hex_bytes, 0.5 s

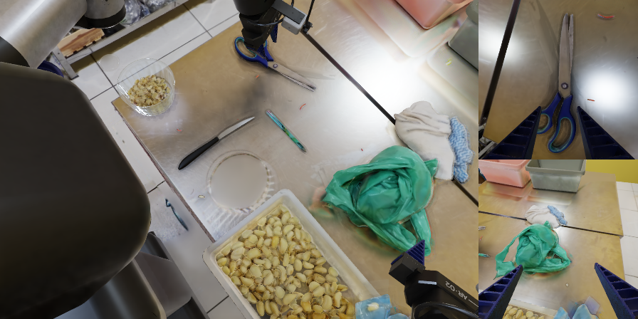R 322 529 18, 51 57 64, 79 -1 -62, 103. L 85 725 546, 32 94 -7, -50 10 -86, 51. Camera 785, 1 94 33, 100 -1 0

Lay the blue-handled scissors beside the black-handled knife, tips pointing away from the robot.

80080080080080080000075B83D9BC7D280287A7FE
